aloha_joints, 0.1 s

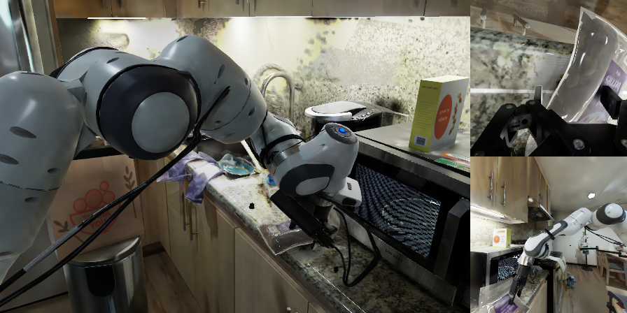R joints 9 31 12 -100 22 138 -17, 645 291 49, 3 38 -92, -37 87 34, 71. Camera 213 -420 573, 31 88 -35, 94 -33 0
[0.157, 0.545, 0.208, -1.739, 0.389, 2.414, -0.302, 0.81]

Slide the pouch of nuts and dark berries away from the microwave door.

[0.176, 0.547, 0.202, -1.741, 0.384, 2.423, -0.260, 0.80]
